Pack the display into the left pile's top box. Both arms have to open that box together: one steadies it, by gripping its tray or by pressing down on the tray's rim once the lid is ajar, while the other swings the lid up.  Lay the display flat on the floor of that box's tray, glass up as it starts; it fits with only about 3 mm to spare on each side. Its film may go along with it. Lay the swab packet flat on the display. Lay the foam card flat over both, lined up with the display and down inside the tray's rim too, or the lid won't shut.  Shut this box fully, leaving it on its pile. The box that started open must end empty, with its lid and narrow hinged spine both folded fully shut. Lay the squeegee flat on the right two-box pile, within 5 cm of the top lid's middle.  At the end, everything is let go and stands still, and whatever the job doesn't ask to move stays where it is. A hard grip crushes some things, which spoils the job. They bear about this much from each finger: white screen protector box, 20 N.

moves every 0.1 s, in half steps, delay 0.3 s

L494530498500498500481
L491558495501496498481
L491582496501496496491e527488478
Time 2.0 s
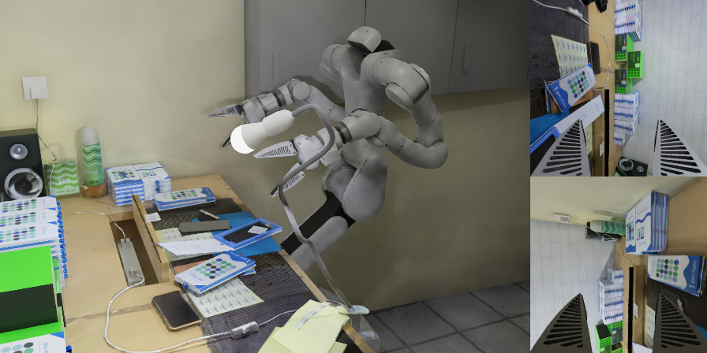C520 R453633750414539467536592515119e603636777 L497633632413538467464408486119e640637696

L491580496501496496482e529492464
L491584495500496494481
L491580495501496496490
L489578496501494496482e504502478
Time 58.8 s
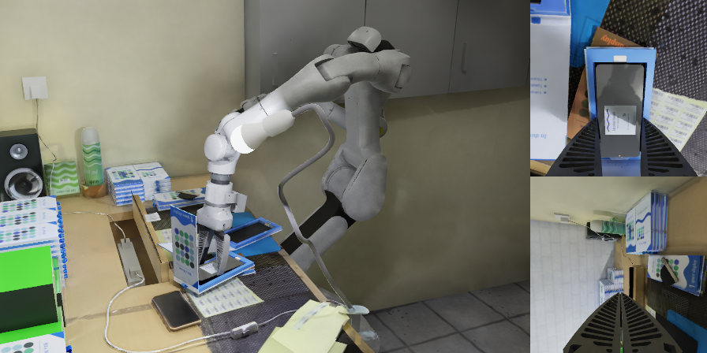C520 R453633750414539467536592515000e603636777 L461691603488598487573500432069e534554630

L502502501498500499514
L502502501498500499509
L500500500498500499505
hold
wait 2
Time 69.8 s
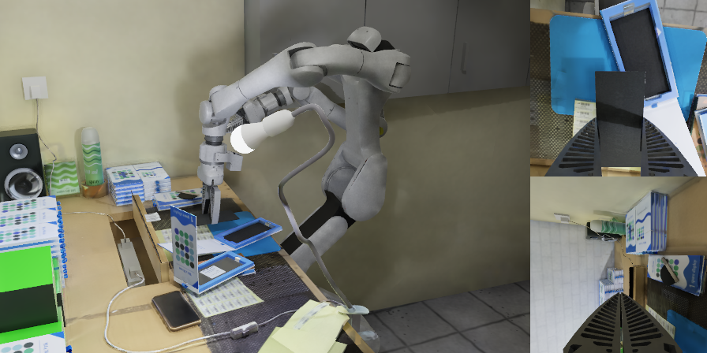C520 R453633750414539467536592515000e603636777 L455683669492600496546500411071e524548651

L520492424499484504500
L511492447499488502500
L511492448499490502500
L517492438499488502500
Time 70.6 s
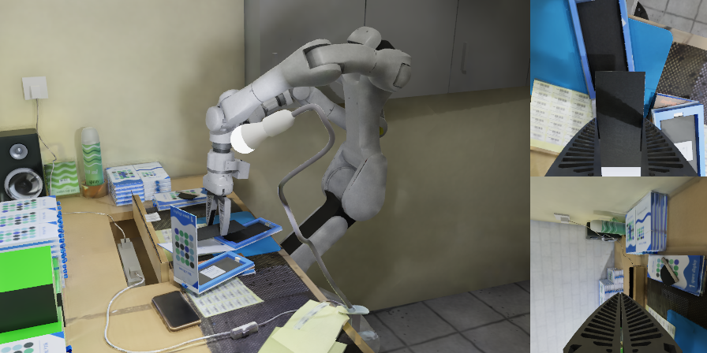C520 R453633750414539467536592515000e603636777 L462682647492599494560500420071e532544637

L521494427499486502500
L513492449499490504500
L506494449499490504500
L505498436499490502500
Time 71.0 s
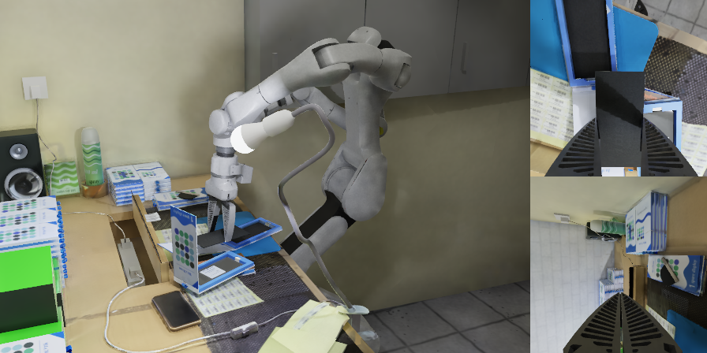C520 R453633750414539467536592515000e603636777 L466682635491599492566500425071e537543631

L506500421497488501500
L505500446499492502500
L494508453e503522486
L485512448
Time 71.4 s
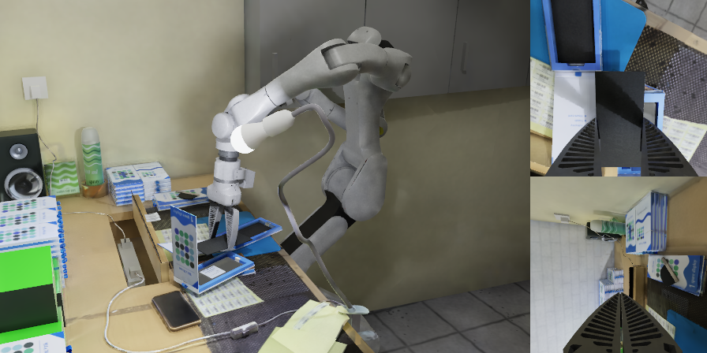C520 R453633750414539467536592515000e603636777 L467681623491599491571500430071e540544627

L489516449
L489512462
L489508472
L492506482
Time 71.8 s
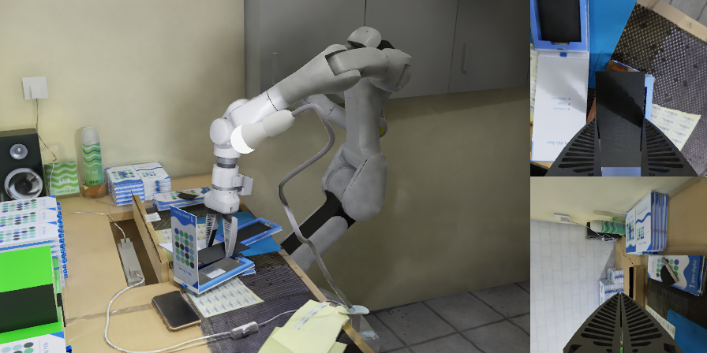C520 R453633750414539467536592515000e603636777 L466683613490599490573501432071e540547625

L495510492
L495514496
L495514496
L495512496
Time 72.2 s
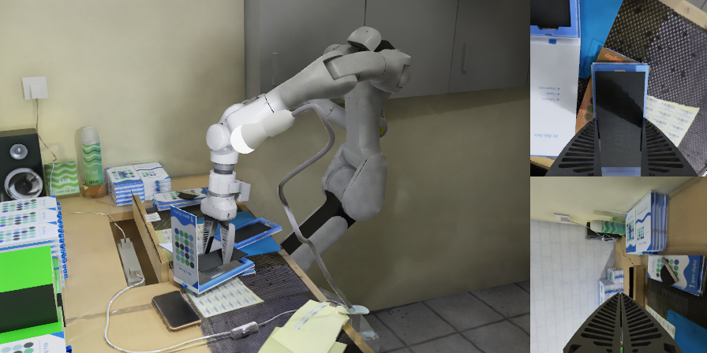C520 R453633750414539467536592515000e603636777 L465685607490599490573501432071e538551626

L496510499
L496508499
L496508499
L496508499
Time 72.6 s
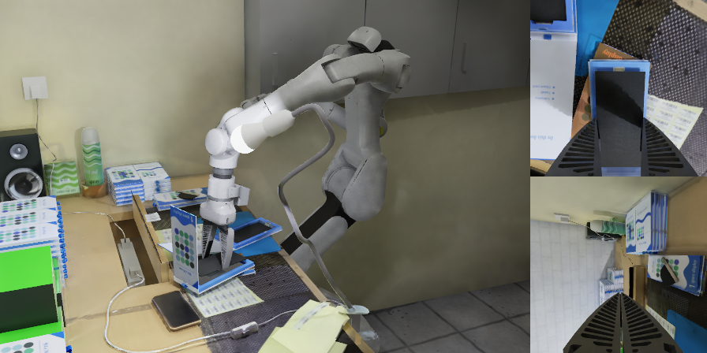C520 R453633750414539467536592515000e603636777 L464687606490599490573501432071e537553627

L496506499
hold
hold
L497498503
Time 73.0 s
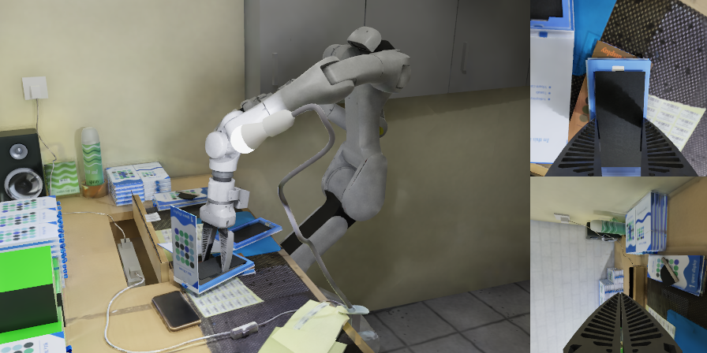C520 R453633750414539467536592515000e603636777 L464689605490599490573501432071e537554627

L497498503
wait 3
L499502502
L497506501498498499500
L497508501
L500510500
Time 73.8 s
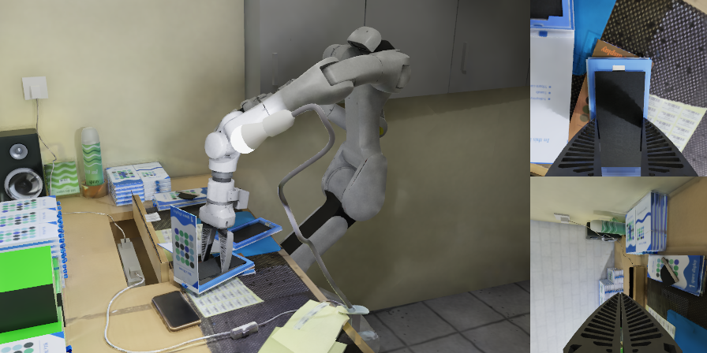C520 R453633750414539467536592515000e603636777 L464689605490599491573501432071e536555627

L501510498
L499506497
hold
hold
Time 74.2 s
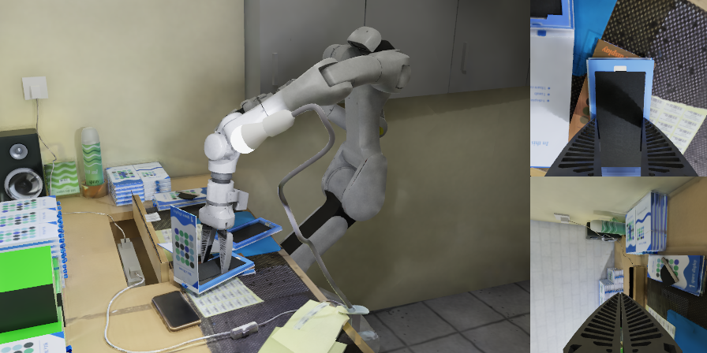C520 R453633750414539467536592515000e603636777 L464691606491599490573500432071e536556628

hold
hold
L500500500500500500514
L500500500500500500511
L500500500500500500507
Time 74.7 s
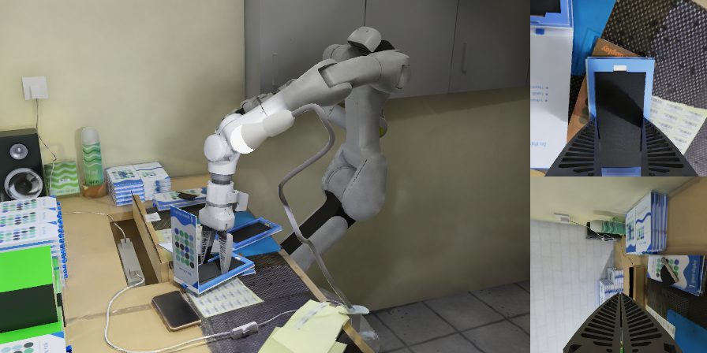C520 R453633750414539467536592515000e603636777 L464691606491599490573500432071e535556628

hold
hold
hold
hold
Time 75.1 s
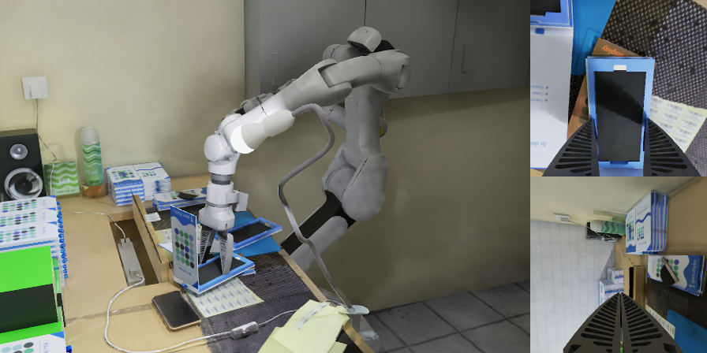C520 R453633750414539467536592515000e603636777 L463691606491599490574500432081e535556628

hold
L500490500
L500480500
L500458500
L503440499
L501456498
L499480497
L503496499
hold
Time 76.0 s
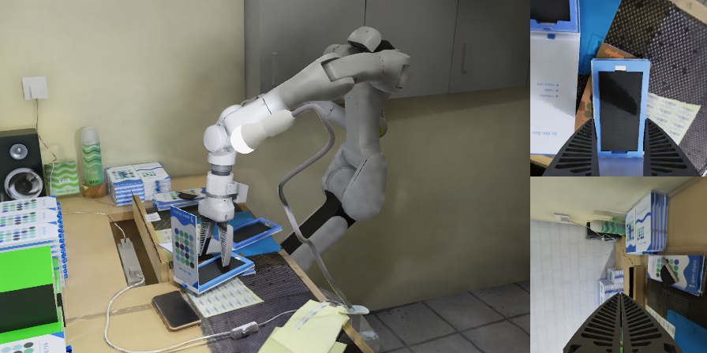C520 R453633750414539467536592515000e603636777 L463684606491599490574500432081e537552627

hold
hold
hold
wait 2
L499484497502486505500
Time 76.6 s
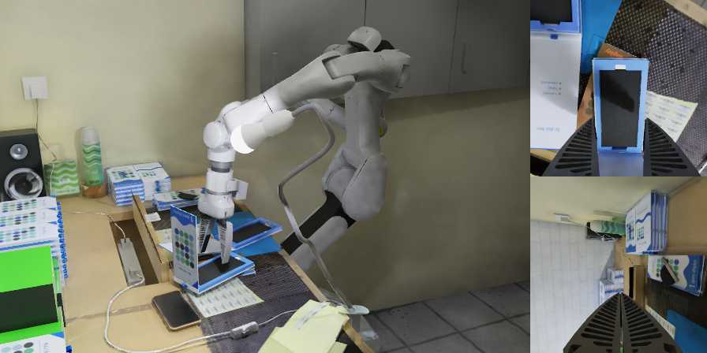C520 R453633750414539467536592515000e603636777 L463682606490599490574500432081e538550627

L497466497503472510500
L495454490501464513495
L495454490501464513495
L495454490503464514494
L495454490503464514494
L496454488501462513495
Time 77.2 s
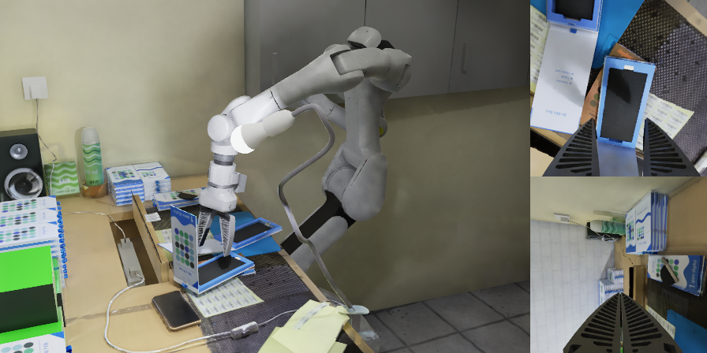C520 R453633750414539467536592515000e603636777 L463676606486599490584506447078e544545623

L495454490501462513494
L497454490501464513494
L497454490501464513494
L495454490503464514494
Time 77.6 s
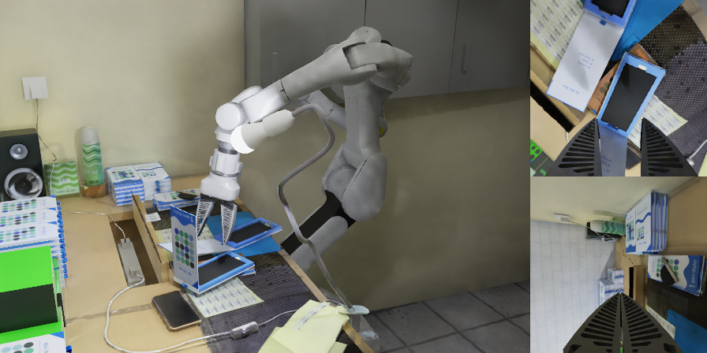C520 R453633750414539467536592515000e603636777 L462668605480597488594515469070e552540619

L495452492503464516495e533488487
L493452491501464515494
L495454492501464513500
L489454489503464514495
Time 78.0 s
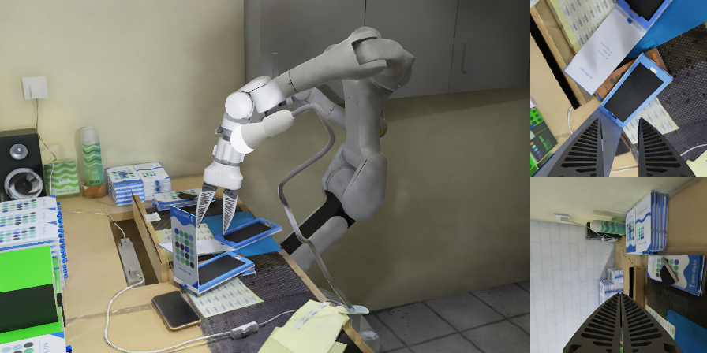C520 R453633750414539467536592515000e603636777 L462661604476596485597522491061e557536617

L488454487503464516500
L486456480501464513500
L485458477501464513500
L477460470501464513500
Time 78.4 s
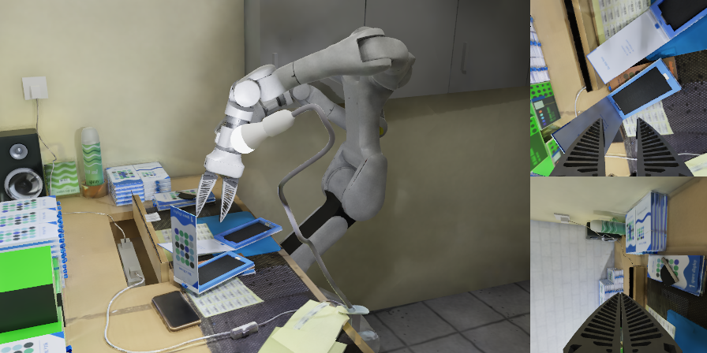C520 R453633750414539467536592515000e603636777 L461651603471594480593533518054e561533616

L475466465501464513500
L470470461501464513500
L470474459502464511500
L477490464502472507500
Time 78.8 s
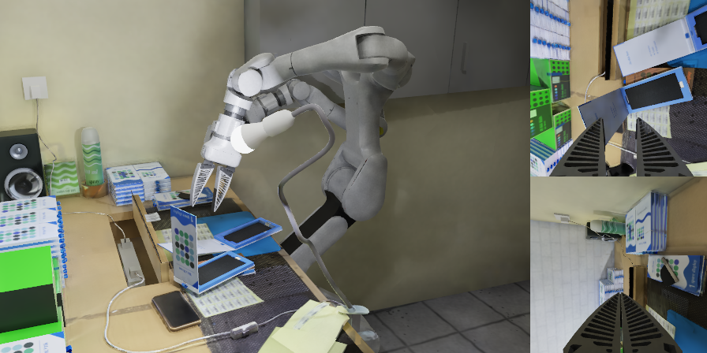C520 R453633750414539467536592515000e603636777 L457641599468591474582541541053e561532617

L483502472500482504500
L488508481499488504500
L491506484499490502500
L492508486499492502500
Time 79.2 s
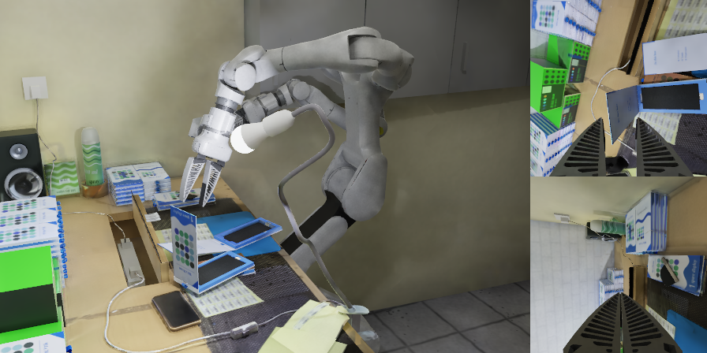C520 R453633750414539467536592515000e603636777 L451636593467589469568545557053e557533619

L492504488499492502500
L493506489499494502500
L493504489499494502500
L495504490501494503500
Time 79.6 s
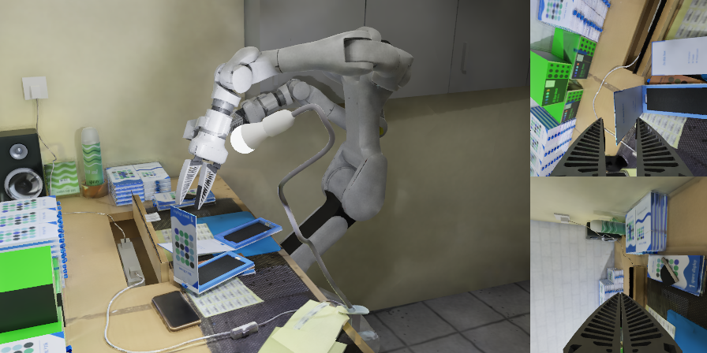C520 R453633750414539467536592515000e603636777 L449637590467588467564547561053e554534620

L497504490
L499504491e493496508
L500502494e493496508
L495494496
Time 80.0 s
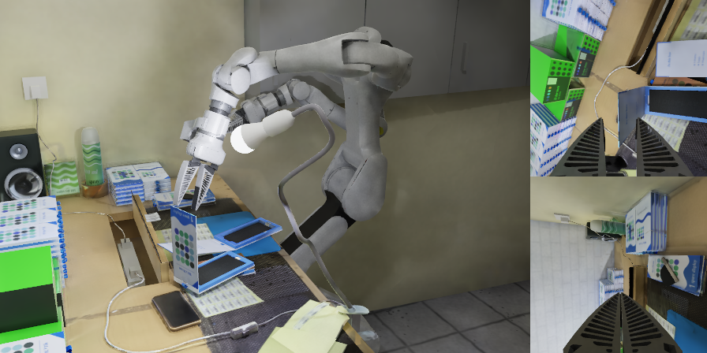C520 R453633750414539467536592515000e603636777 L447637589467588466561547563053e553535620

L495494496
L495496496
hold
hold
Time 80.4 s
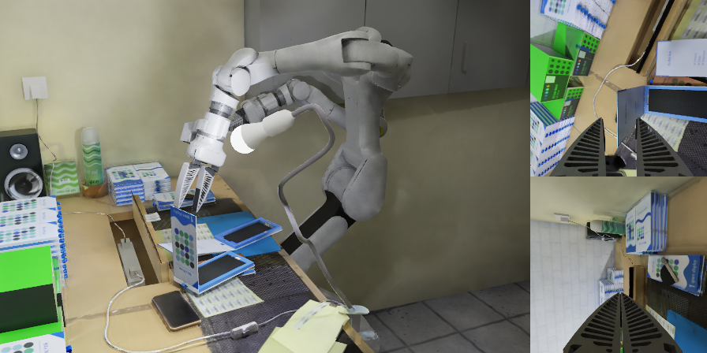C520 R453633750414539467536592515000e603636777 L448638589467588467561547564053e552535621

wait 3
L493528491
L485556482
L489552489
L516532521
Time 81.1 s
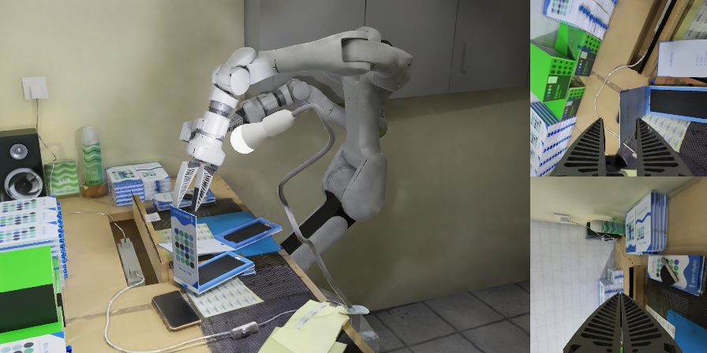C520 R453633750414539467536592515000e603636777 L447638588467588466561548564053e552535621

L536518546
L540516543
L541516539
L548522548
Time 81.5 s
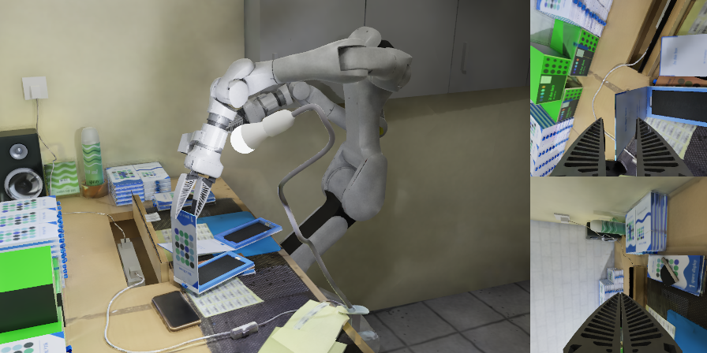C520 R453633750414539467536592515000e603636777 L447646588466588466561548563053e551539620

L557528553e519502488
L556536551e512504490
L546530547
L546536547
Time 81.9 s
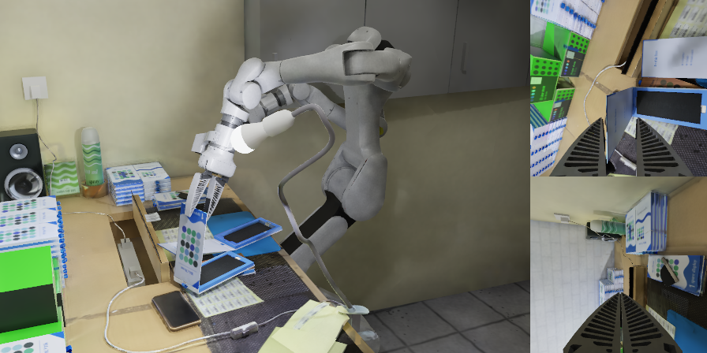C520 R453633750414539467536592515000e603636777 L455649597466588466560548564053e555540616

L552554545
L549562542e496524494
L549564540e490518498
L533554538
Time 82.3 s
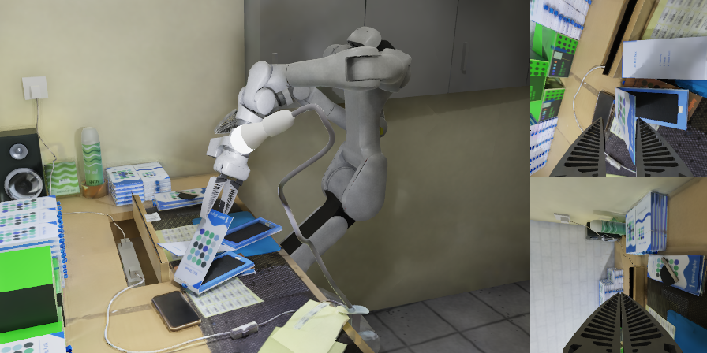C520 R453633750414539467536592515000e603636777 L463655606466587466560549564053e558543613

L527560536
L532570535
L529572532501498498495e478520509
L523566525503498499495e474510512
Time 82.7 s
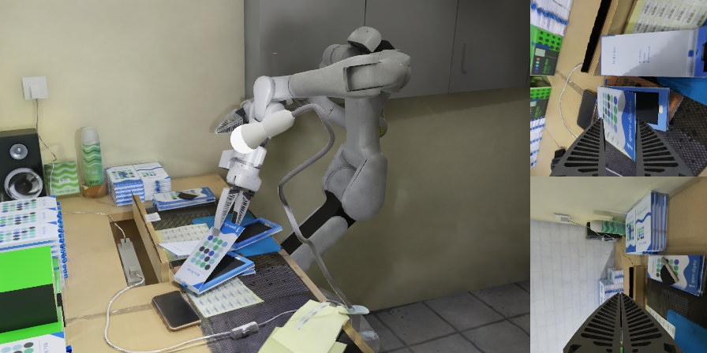C520 R453633750414539467536592515000e603636777 L471666613466588465560548564053e557548612

L506544519
L500524511
L511528511
L513530511e482494513
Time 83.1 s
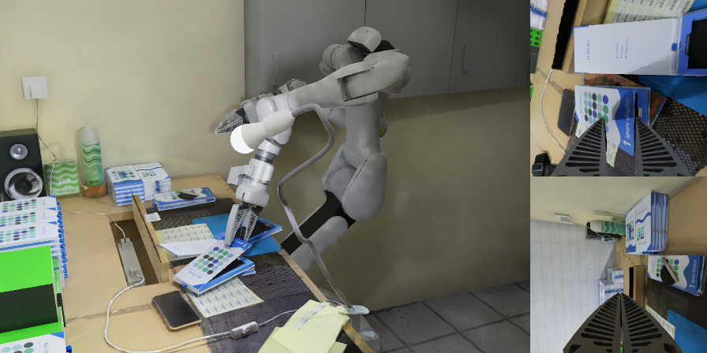C520 R453633750414539467536592515000e603636777 L476679618467588465560548564048e554553613

L512528513e479490516
L493504508
L497500507
L506504507
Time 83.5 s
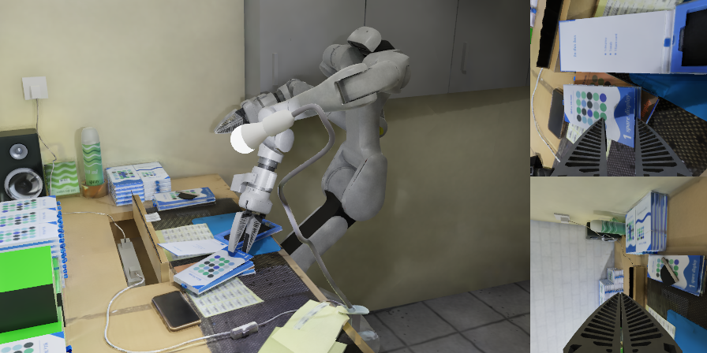C520 R453633750414539467536592515000e603636777 L479686620468588466560547565048e552554614

L507504509e490488509
L510504512e489484511
L500492513
L502492511
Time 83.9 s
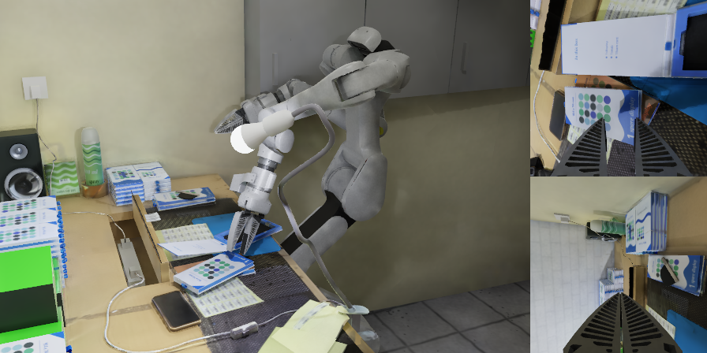C520 R453633750414539467536592515000e603636777 L478686620467588465560548564048e550553615

L508496512
L509496510
L506498507e495486509
L503498503e493488508
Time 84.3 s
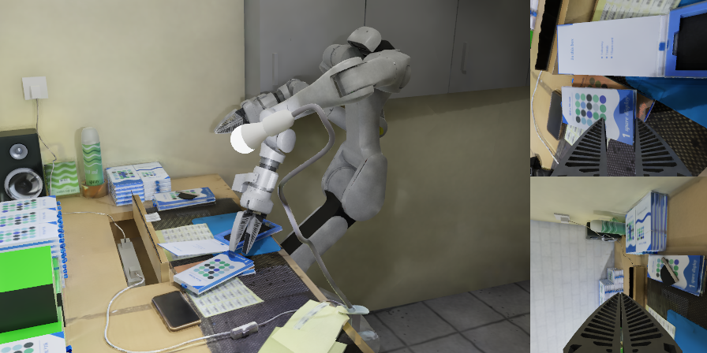C520 R453633750414539467536592515000e603636777 L479686622467588465560548564048e549551616

L495494507
L500498506
L500498506
L503500503
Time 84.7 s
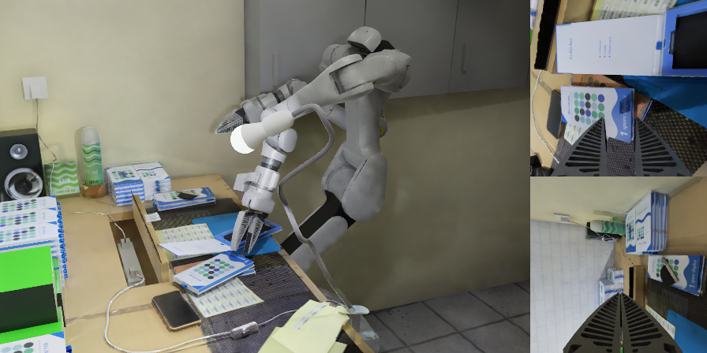C520 R453633750414539467536592515000e603636777 L480686622467588465560548564048e549550617

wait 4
L499466502506496502500
L499430504511492504500
L484436496521486512500
L476466489527482514500
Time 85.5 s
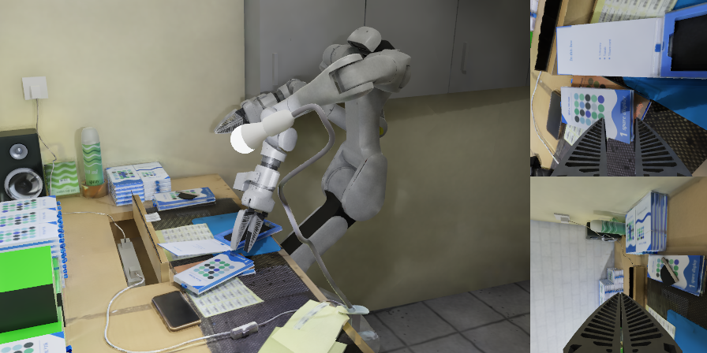C520 R453633750414539467536592515000e603636777 L480685623467588466560547565048e550549616

L477484487530478516500
L475486486530476518500
L474486484530476518506
L474486484530478518506
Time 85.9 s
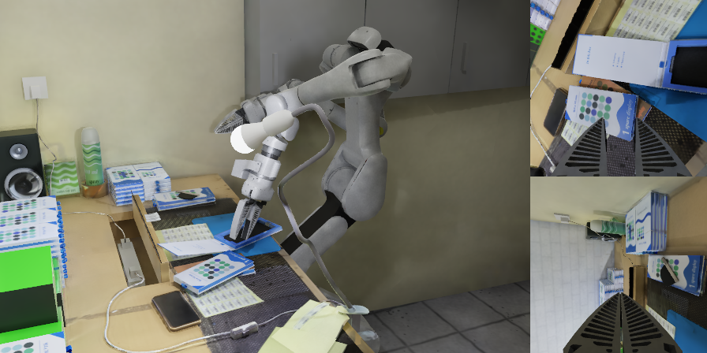C520 R453633750414539467536592515000e603636777 L479677624465591477550539577048e561546611

L475486482530478516507
L477488483532476516505
L477490483530476518506
L480492484530478516500
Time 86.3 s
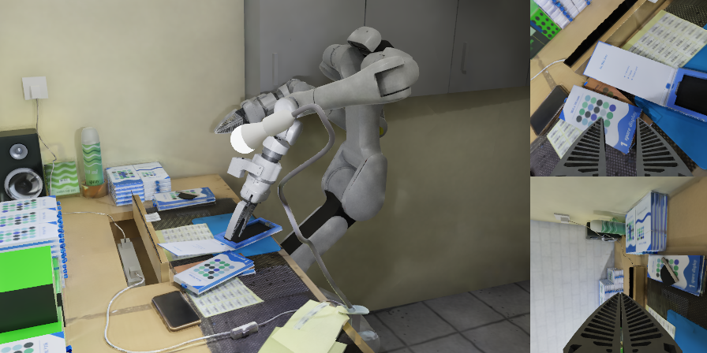C520 R453633750414539467536592515000e603636777 L474674623457590491534525591053e574549606

L480492484531478514505
L481494482531476514500
L480494484530476516505
L482494485530478516500
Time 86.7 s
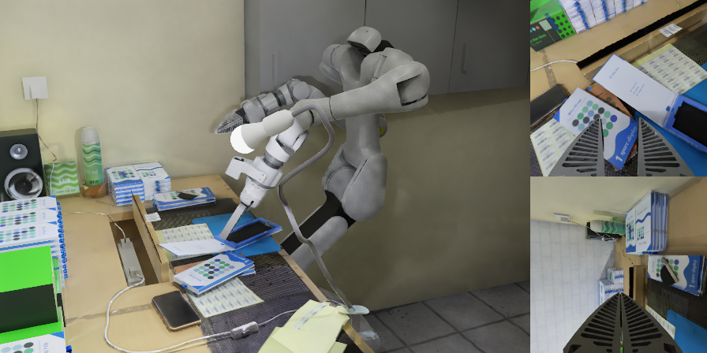C520 R453633750414539467536592515000e603636777 L470672621448585504518507598059e584553603

L482496485531478514505
L483498483531476514500
L485498484529476513505
L487500484529478513500
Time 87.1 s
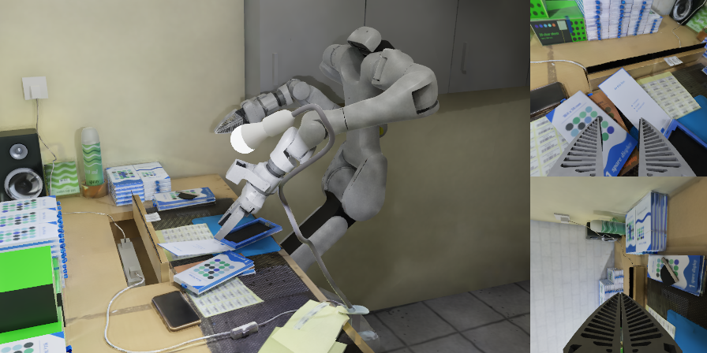C520 R453633750414539467536592515000e603636777 L465669620438577514504486599063e590558602

L486500486531478514505
L487504484531478514500
L484508486529478513505
L481512487529478513500
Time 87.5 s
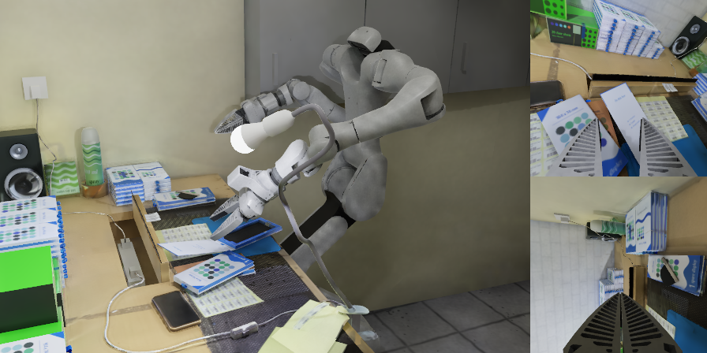C520 R453633750414539467536592515000e603636777 L461667618427566519492464593068e593561602

L476518491529480513500
L473524492530480511500
L472530496528480511500
L475534499522484508500
